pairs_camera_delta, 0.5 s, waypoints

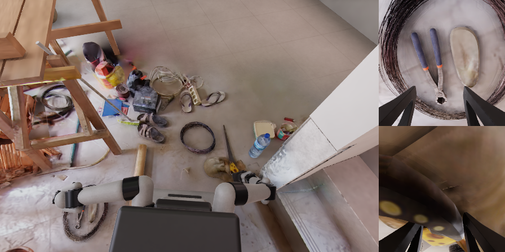R 334 358 1415, -16 13 98, -95 24 -19, 44. L -685 474 1193, -4 49 87, 99 12 -3, 53. Camera 1415, 3 -52 -85

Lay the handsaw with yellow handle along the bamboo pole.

R: position x=-12 y=-37 z=-56 rotation rx=+0.4 ry=-0.7 rz=-0.4 grip=-44 | L: grip=+2
